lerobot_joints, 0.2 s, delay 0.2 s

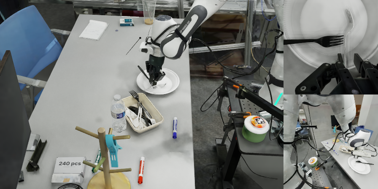R joints -3 30 -4 -123 17 157 -58, 586 -67 64, 10 7 -99, -59 81 0, 30. Camera 579 1131 1071, 4 -74 -68, -100 -6 0
{"j1.pos": -2.5, "j2.pos": 29.5, "j3.pos": -4.1, "j4.pos": -122.6, "j5.pos": 17.3, "j6.pos": 156.7, "j7.pos": -58.1, "grip.pos": 33}

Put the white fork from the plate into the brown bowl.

{"j1.pos": -3.2, "j2.pos": 34.4, "j3.pos": -2.9, "j4.pos": -120.3, "j5.pos": 18.3, "j6.pos": 159.4, "j7.pos": -58.9, "grip.pos": 34}
